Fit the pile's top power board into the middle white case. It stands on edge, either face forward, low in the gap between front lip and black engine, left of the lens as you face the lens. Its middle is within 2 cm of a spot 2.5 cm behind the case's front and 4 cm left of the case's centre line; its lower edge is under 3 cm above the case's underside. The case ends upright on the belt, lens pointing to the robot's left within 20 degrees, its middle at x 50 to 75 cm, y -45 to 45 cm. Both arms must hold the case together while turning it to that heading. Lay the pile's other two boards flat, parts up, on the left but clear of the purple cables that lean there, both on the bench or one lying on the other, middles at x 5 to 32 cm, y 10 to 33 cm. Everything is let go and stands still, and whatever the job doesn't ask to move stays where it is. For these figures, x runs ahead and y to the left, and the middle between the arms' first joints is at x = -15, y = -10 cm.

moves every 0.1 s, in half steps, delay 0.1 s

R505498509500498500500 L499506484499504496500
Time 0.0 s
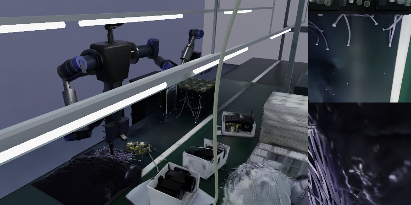C520 R448698586499600499441499419090e396681614 L571636792502600501583499445090e538626749

R512492511499494496500 L497510467500510494500
R519492523499490496500 L492520435499518490500
R522492533499488496500 L489530408495526485500
R529490547498482494491 L487538384493534481494
R537488559497478492491e512502511 L486544374495538479494
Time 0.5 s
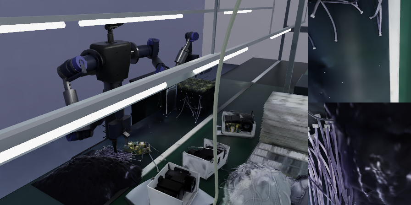C520 R452697594501600499448500414087e398682617 L570641776512599496573488433088e526634747

R542486566497478492492e517500511 L487546371496540476495
R545486567495476493494 L489546372498540475500
R548486570497476491493 L484548368497540478500
R548486570497476491493 L478550364495540479500
R546486571497474491492 L482550369496540476494
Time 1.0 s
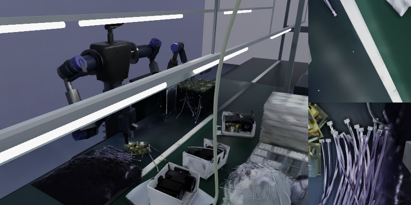C520 R464695615508600498468501405072e404683623 L568653740531593482541470414081e516659762

R546486571497474492494 L487548371496538476494e472550548
R543488568498478494493e528494514 L482548369495538479500
R541490564497478492494e525494510 L477548366495538479500
R534492550497482492495 L483544385495532480495
R528492539498486494500 L488538405496528482495e528520537
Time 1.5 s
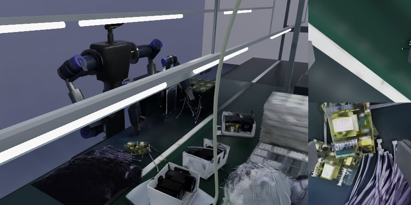C520 R475692636515599499492501400059e411683630 L565665701542582462498459409072e509671773

R521492522499490496500 L490526434498520488500e547514532
R515494512499494498500 L494520460499512492500
R507496502 L496512482
R502498495e499496485 L494506496e512500504
R504498492e499498484 L496504499e511498502
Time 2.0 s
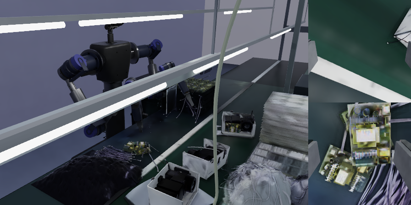C520 R478691642516599501497501400058e414682633 L564668691544578456485458410071e513674778

R503498490 L496504499
R503498490 L495504498
R501498491 L496504499
R501498496
hold
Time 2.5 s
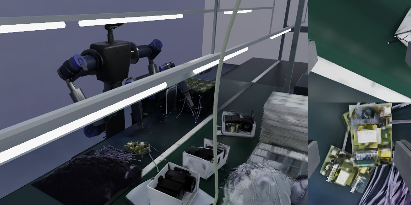C520 R478691641517599500497501400058e413682632 L564669691544578456485458410071e515674779

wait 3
R498514494499500504500 L499504485501504497500
R494526489498498507500 L496508472501508496500
R496542489500496513500 L495516444497516491500e539498516
R498554488500496517500 L494524422495522487500e552498522
R498560488500494517500 L495530402495528480500
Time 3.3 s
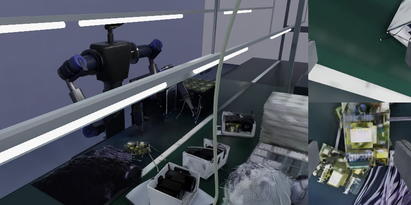C520 R478697639510600500499500400058e412682630 L562672681543576451475458413071e519673780

R500562489500494517500 L493530382494532477500
R499554492500498511500 L489532379494534477500
R499548496500498506500 L489534379493534479500e542476492
R497538499 L492532397494528483500e545472489
R498528501 L496526415496524482500
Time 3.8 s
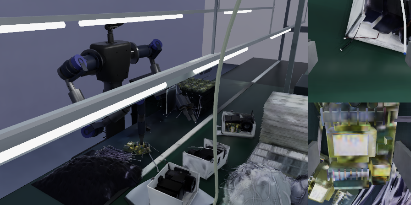C520 R478713637499600500503500400058e409684630 L560681647539563433440462429071e527669779

R500516500500500500460 L496518440498518488500
R500506500500500500460 L498510463498510494500
R500502500500500500460 L498502482
R500500500500500500460 Le515492501
R500500500500500500460 Le513494502
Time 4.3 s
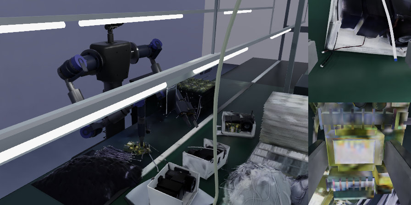C520 R478715637499600500503500400043e407684630 L558684638536560428432465436071e530666777

hold
hold
hold
R502486487 L504500501
R504472475501502497490 L506500500
R509464454 L506500500500504500500
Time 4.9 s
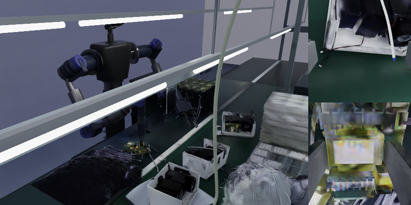C520 R478713635499600501503501400043e410683628 L559684638536560428431465436071e533665777

R511462439 L508500499e530490508
R543452466490488497490 L513502500500504500500e535488509
R578444498483478493490 L515502499500508500500
R608472518474462486490 L515502499500508500500
R626506522464450483490 L516502499500508500500
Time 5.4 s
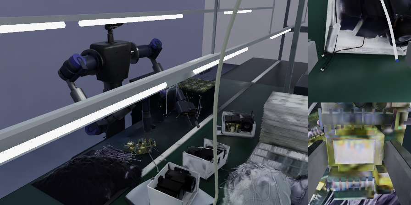C520 R491702627504600491515491402043e419677622 L561684637532560427428465440071e538663779

R627518524462450482490 L518502498500508500500
R629516525462450482490 L519502500500510500500
R627516524462448482490 L519500500500510500500
R627516524462448482490 L519500500500508500500
R621524502466460482490 L515502499500506500500
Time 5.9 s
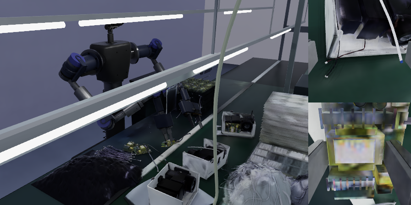C520 R526707633533588466554453430043e429672623 L566684637526560424423466447071e543662781

R616530481470470481490 L512502498500506500500
R594520453473486478490 L510500499
R572506434476500474490 L509500501500504500500
R549498451483502481490 L504500501
R531496472487500488490 L506500500500502500500
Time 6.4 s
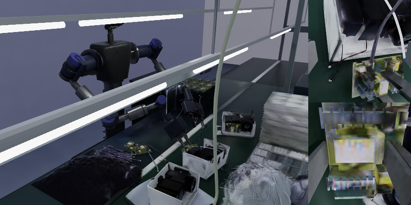C520 R552712624556567452551426456043e431670623 L569685637522560423420466451071e546660782

R515498488494498494490
hold
hold
hold
hold
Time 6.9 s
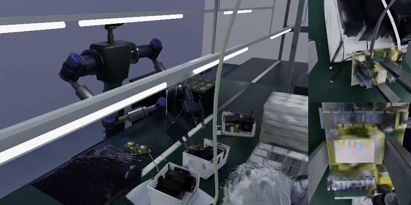C520 R554712623558564450549424458043e431670622 L569685637522560423420466451071e546660782

hold
hold
R504502494496500495490
R509506488493502492490
R525504481485500482490
R539498474478498474490
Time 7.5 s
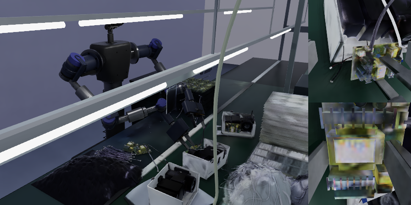C520 R557712620562558447544419462043e431670623 L569685637522560423420466451071e546660783

R539502472477500476505
R536502470479500478500
R529502479486500484500
R522502484490500489500
R516500484494500496515
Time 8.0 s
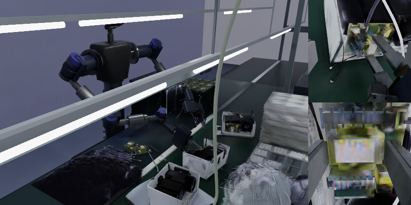C520 R566713612571535439526406477043e431671625 L569685637522560423420466451071e546660783

R510496482499500503516e502500506
R507500491e497504510
R503510503
R487510511
R474508516
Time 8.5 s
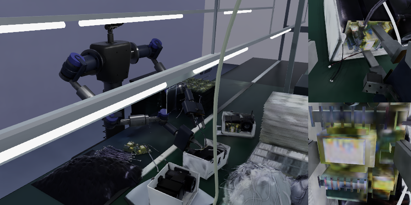C520 R568713610571534438526406478058e431672627 L569685637522560423420466451071e546660783

R462506526
R456504537
R479486518
R505468496
R519480489
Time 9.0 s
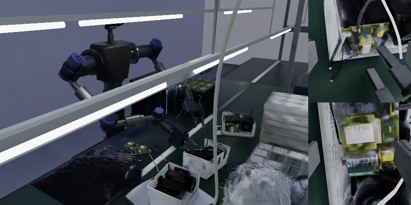C520 R561712617571534439526406478058e426675627 L569685637522560423420466451071e546660783

R524504490
R523504486
R523496481
R517492477
R511490477
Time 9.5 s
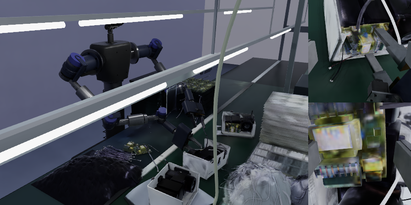C520 R566710612571534438526406478058e430672626 L569685637522560423420466451071e546660783

R506494487
hold
hold
hold
hold
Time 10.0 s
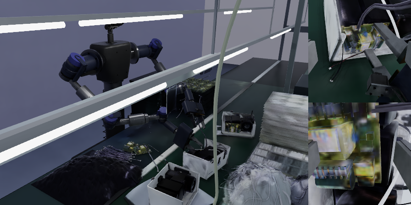C520 R568709611571534439526406478058e431672626 L569685637522560423420466451071e546660783

hold
R483500512503500501500
R464500525
R439490544506502504500
R417482559509504507500
R416476533528512488500
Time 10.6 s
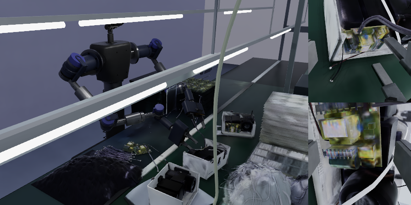C520 R556706620569539439528408474058e423676625 L569685637522560423420466451071e546660783

R420478502548518473500
R440480472553522464500
R457484456555526458500
R461486450555526458500
R459486451555524458500
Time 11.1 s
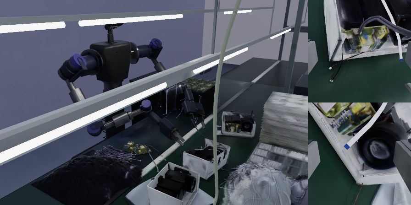C520 R541700613571543445487431429058e407683622 L569685637522560423420466451071e546660783

R463484447558526459500
R464484447558526461500
R486476435560528473495
R505470422566528483495
R523464433560524490493
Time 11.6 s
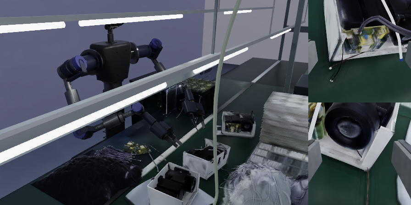C520 R535695599572550452454483413055e397685620 L569685637522560423420466451071e546660783

R530470447550518497494
R524476464534512501500
R515482476522508501500
R507492489510504499500
hold
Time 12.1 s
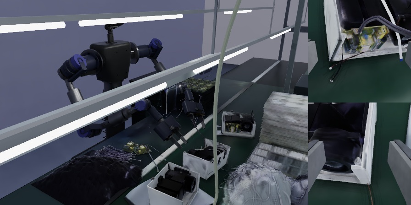C520 R540689587567563462442513420049e409679617 L569685637522560423420466451071e546660782

hold
hold
hold
R506508494504500505490 L506512494503504501492
R513516489507500508490 L514522487505508502492
R523522481512498511483 L529538473509512507481
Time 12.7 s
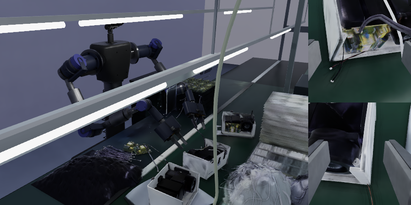C520 R541690586566566463441514420041e411678617 L570687636519561423419466453064e547658781

R527532476515498512485 L540550463510518511483
R522530479509500507490 L534546463507512508485
R518528490503500503493 L524536460504506505488
R509534495501500502495 L511530464503504503491
R501536497 L504520469501500502494
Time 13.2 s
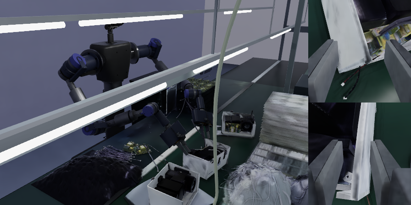C520 R547699581561573469441516421019e417674615 L579700626507567427416465459032e548646769

R502520499501500502489 L500510481498500501482
R500508500501500502490 L500502494500500500483
R500502500500498500495 L499502498500500500493
R501500502498498501495 L497500499500500500493
R501500502498498501495 L498498501500500500493
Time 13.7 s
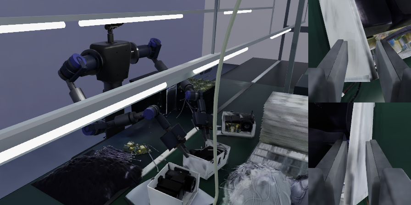C520 R546702580560573469439517422014e417675616 L580702624508568427416464458021e545643765

hold
hold
L500500500500502500504
R503492501498498501505 L503496501
R504484499 L506492504
